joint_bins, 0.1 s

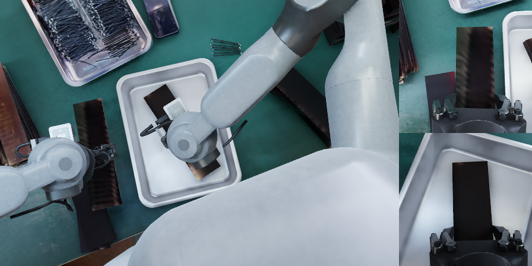R joints -153 -69 78 119 146 14 57, 306 -33 24, 24 5 -97, 21 -98 0, 72. L joints 140 36 -74 -129 -138 11 -55, 315 181 100, 22 -3 -98, -14 -99 0, 72. Camera 119 -13 1048, 16 -6 -99, -36 -93 0

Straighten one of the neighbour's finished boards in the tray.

128 128 128 127 128 128 128 165 128 128 128 128 128 128 128 167
